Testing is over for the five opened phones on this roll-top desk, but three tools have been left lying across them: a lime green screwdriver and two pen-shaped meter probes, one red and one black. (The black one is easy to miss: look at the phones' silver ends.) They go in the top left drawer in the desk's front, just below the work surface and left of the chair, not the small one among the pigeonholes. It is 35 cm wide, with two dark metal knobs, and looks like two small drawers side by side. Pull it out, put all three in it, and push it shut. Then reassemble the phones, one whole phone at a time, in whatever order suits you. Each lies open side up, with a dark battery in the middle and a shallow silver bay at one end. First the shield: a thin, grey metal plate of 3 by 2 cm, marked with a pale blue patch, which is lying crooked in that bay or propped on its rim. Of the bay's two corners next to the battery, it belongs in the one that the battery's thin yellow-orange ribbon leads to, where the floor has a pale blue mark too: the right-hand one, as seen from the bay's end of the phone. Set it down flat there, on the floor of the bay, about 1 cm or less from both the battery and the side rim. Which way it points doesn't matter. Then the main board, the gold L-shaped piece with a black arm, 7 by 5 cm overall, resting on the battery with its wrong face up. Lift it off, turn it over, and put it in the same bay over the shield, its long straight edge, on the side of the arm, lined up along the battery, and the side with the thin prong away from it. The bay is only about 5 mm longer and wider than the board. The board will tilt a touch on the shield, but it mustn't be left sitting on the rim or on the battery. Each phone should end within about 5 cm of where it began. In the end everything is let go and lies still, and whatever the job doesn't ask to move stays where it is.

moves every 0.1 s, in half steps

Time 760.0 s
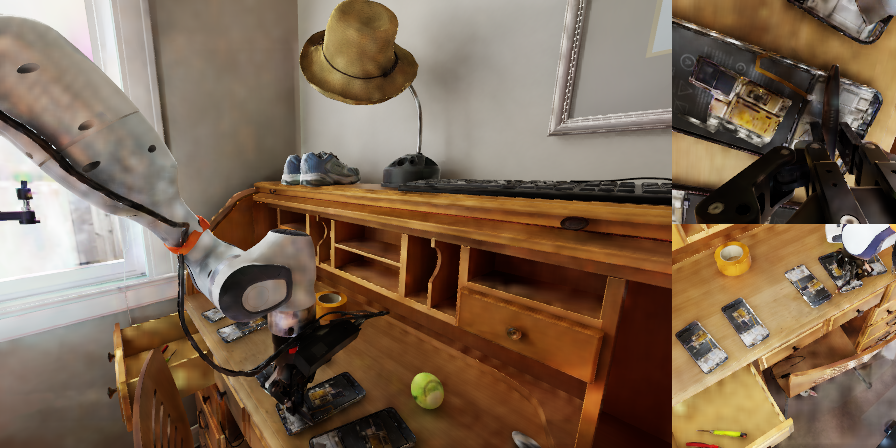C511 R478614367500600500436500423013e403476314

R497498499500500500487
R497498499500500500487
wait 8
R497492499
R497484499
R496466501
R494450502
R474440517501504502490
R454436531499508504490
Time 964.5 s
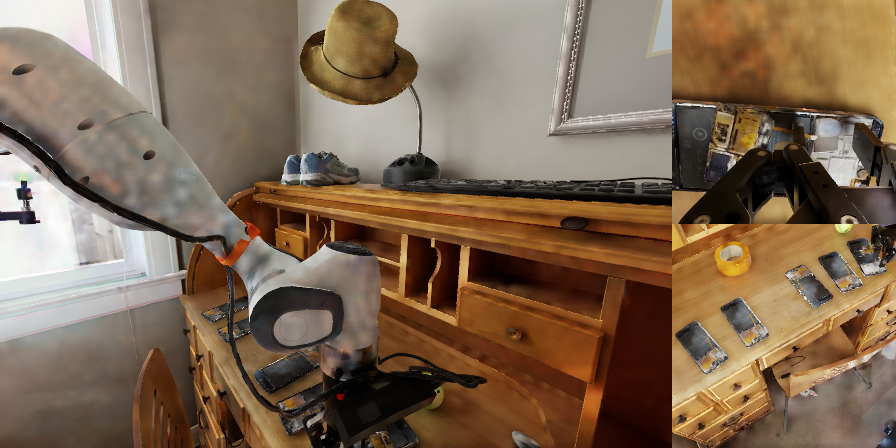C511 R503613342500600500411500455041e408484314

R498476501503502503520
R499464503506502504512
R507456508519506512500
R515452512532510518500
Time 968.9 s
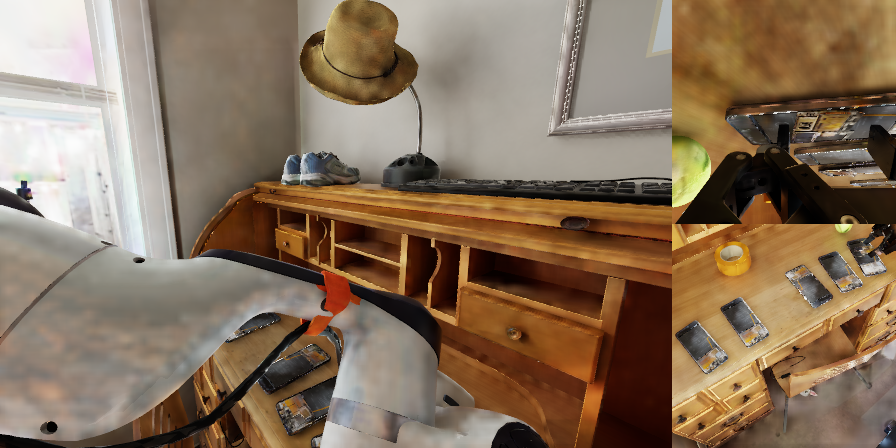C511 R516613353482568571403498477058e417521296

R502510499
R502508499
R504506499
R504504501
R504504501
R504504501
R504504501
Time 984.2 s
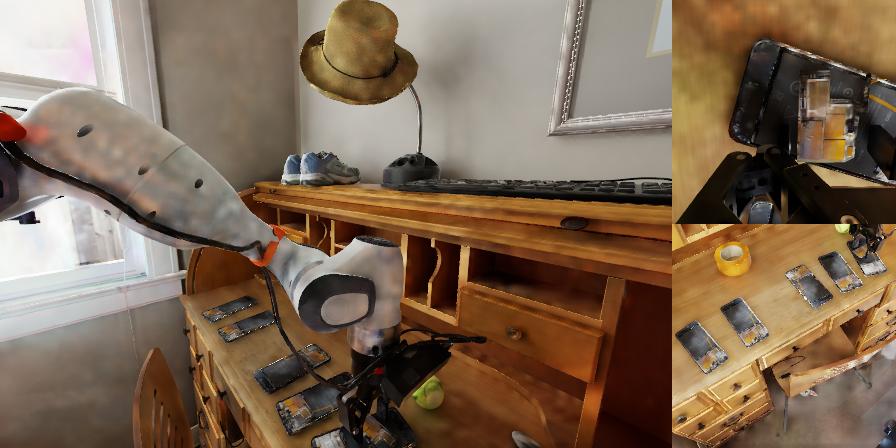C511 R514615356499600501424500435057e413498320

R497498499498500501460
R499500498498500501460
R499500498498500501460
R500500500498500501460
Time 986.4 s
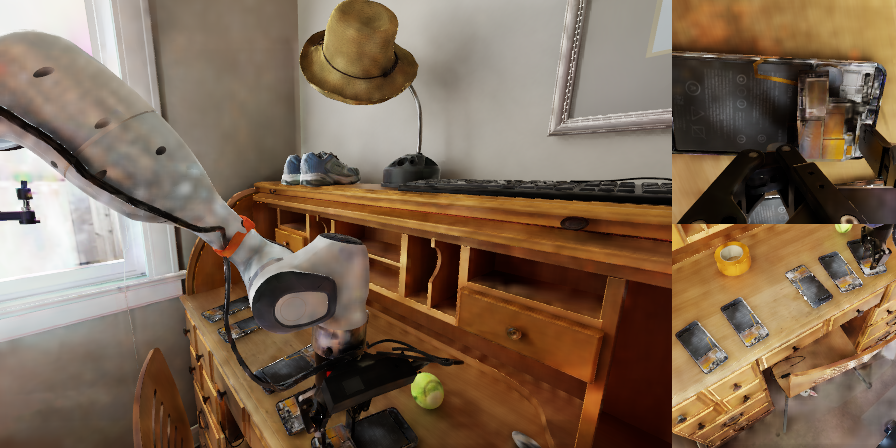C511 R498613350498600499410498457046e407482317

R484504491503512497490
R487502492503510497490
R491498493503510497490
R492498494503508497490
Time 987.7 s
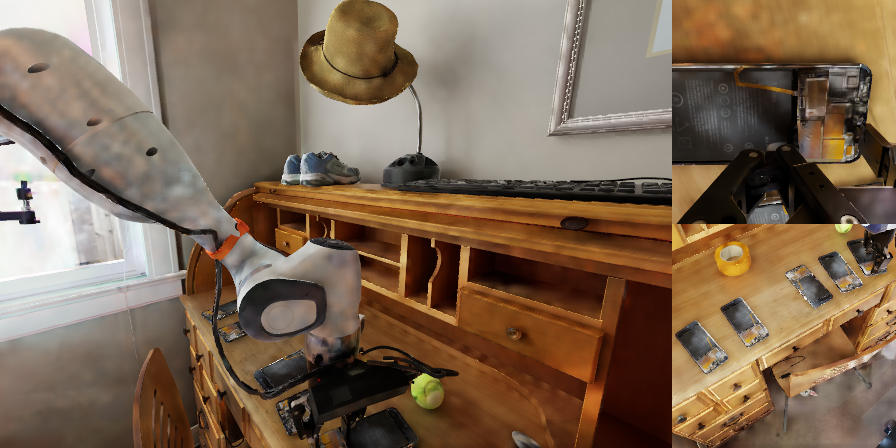C511 R496614349500600500407499462046e406481317

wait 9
R503504501
R503504501
R503504501
R503504501
R503506501
R503506503
R503504503
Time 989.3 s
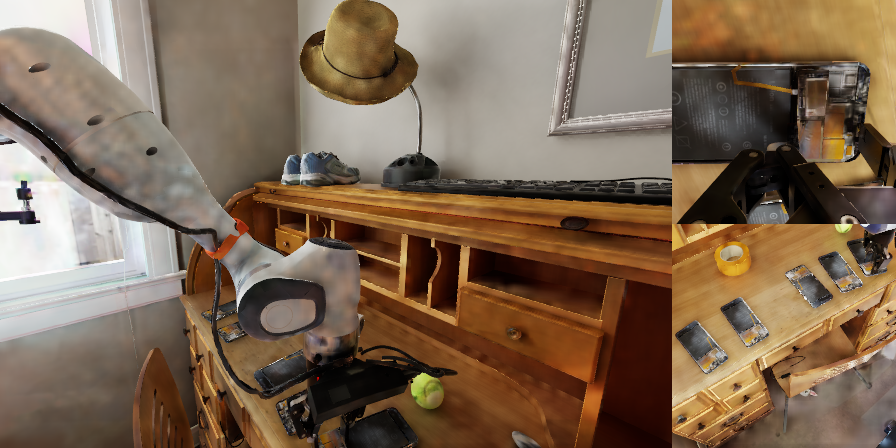C511 R496614349499600500407499462046e406480318

R503502503
R505500502
R503500503
hold
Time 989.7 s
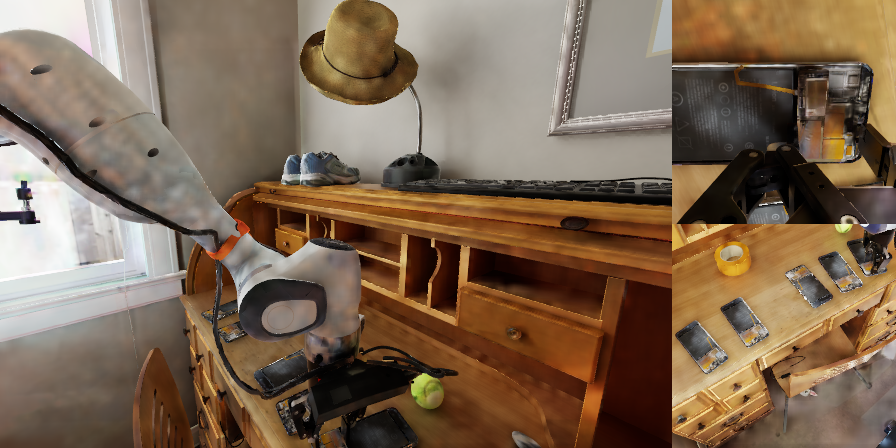C511 R496614349500600500407499462046e406481318

hold
hold
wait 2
R500498500500500500539
R500498500500500500539
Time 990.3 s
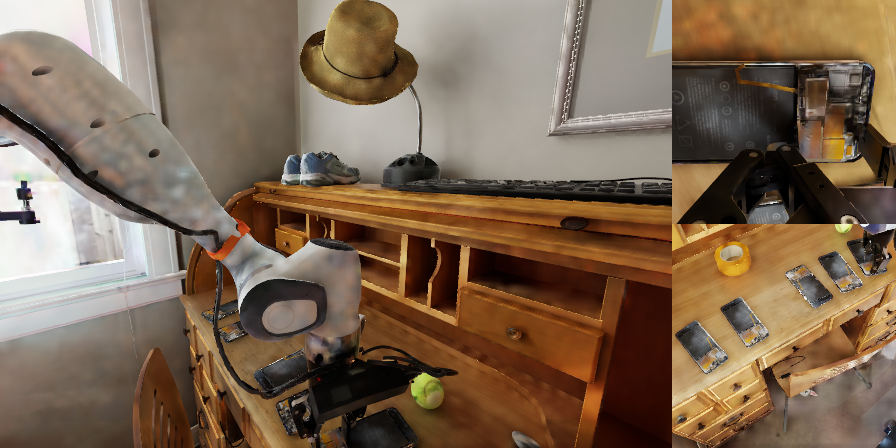C511 R496614350500600500407500462049e406481318

R500498500500500500539
R499498498500500500531
R499498498500500500523
R497494499501498502515
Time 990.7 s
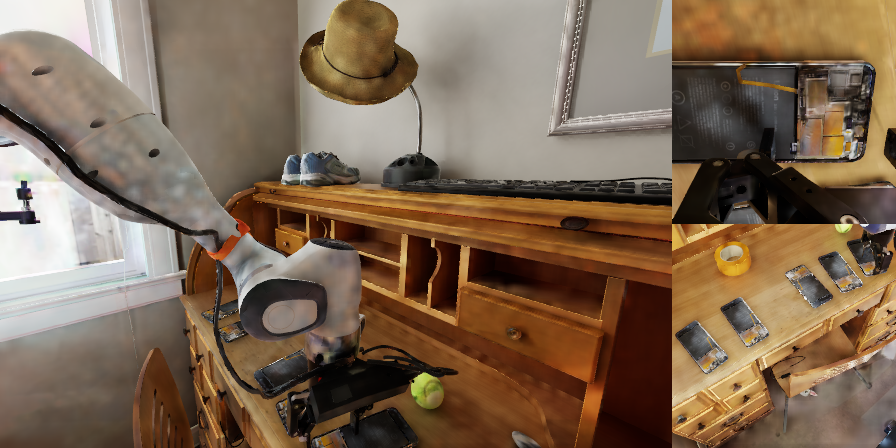C511 R497614350500600500407500462081e406481318

R498482501501498502507
R498468501
R494444502
R490422501
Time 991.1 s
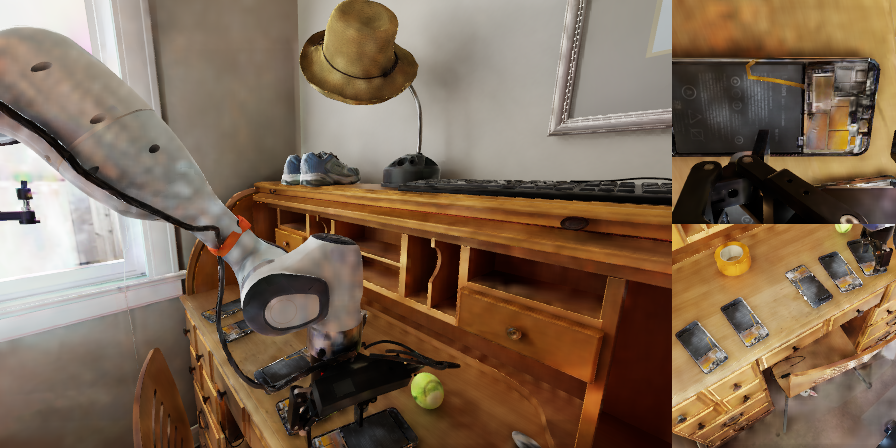C511 R498611351500600500408500462084e405480318

R485406501
R482398502
R478414499
R476434498
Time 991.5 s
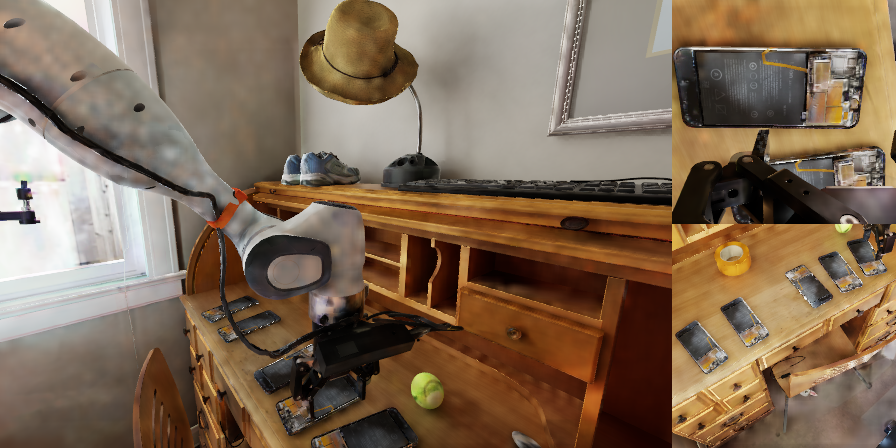C511 R499599352501600499408501461084e402475318

R475460494
R474480492
R474490492
R474492492
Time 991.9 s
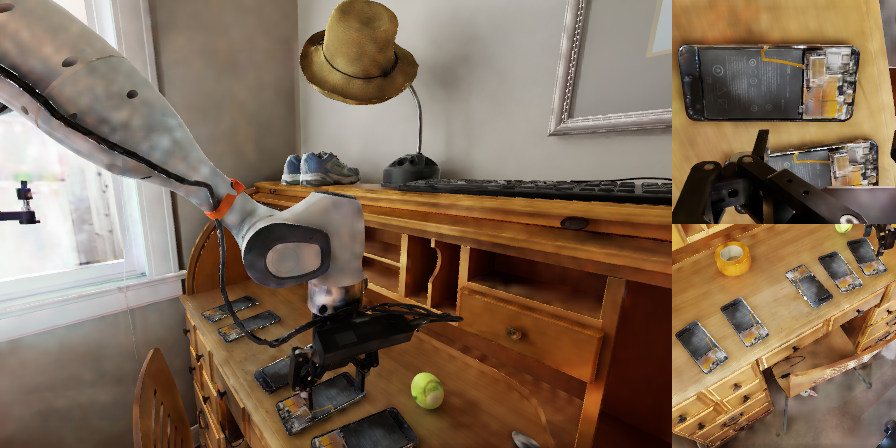C511 R498597352500600500408500462084e400473318

R478490493
R485488495
R492490496
R497494499
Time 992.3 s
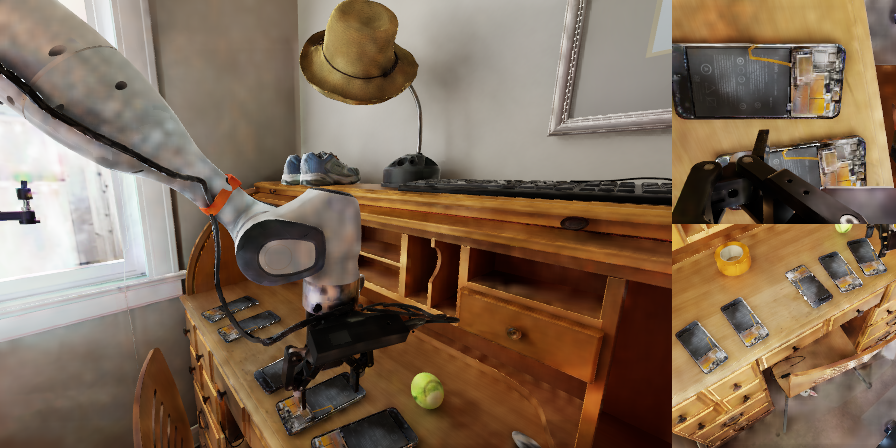C511 R496595351499600500408499462084e399471317

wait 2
R503504501
R503504501
R504504501
R504504501
R505504502
R505504502
R505504502
R504504501
R505504502
R505504502
R505502502
R505502502
R505502502
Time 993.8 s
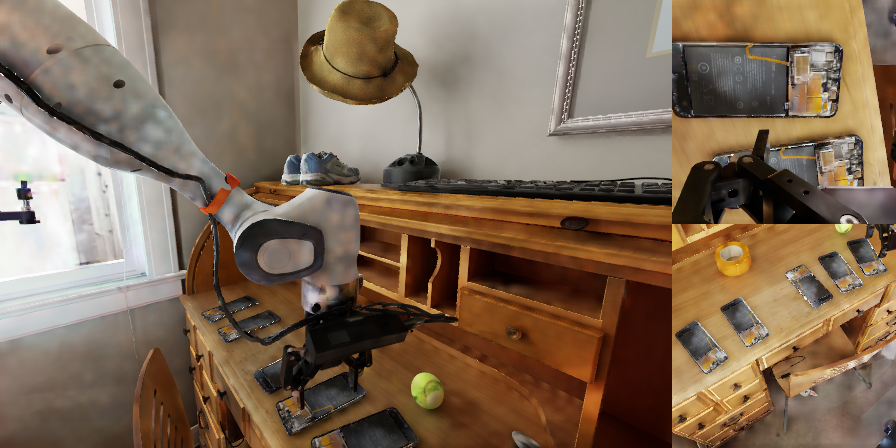C511 R495595351499600500408499461084e399471317

R505500502
R504500501
hold
hold
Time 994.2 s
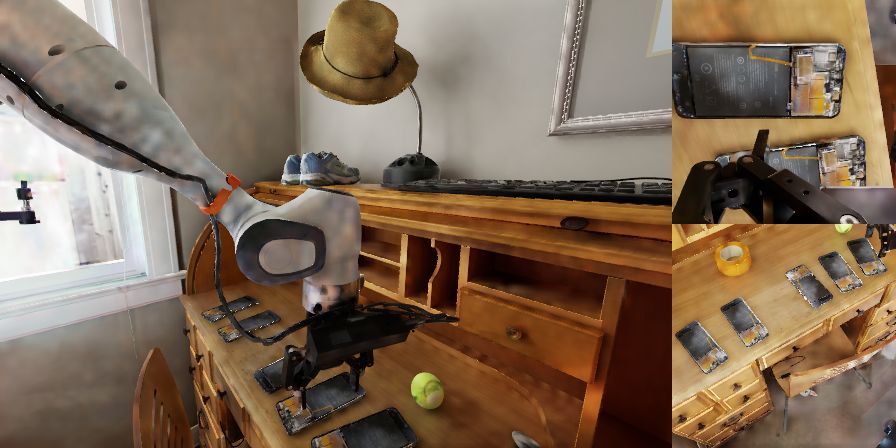C511 R496595351499600500408499461084e399471317

done
